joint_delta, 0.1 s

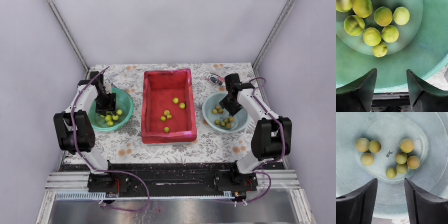R joints 5 92 70 -52 18 56, 328 -297 122, 30 -28 -91, -79 -61 -7, 45. L joints 5 100 77 -57 4 3, 325 327 111, 20 -6 -98, 3 -100 6, 48. Camera -167 17 956, 50 0 -86, -1 -100 -1

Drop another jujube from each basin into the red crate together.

R468545489532522510501 L520479446564485534501
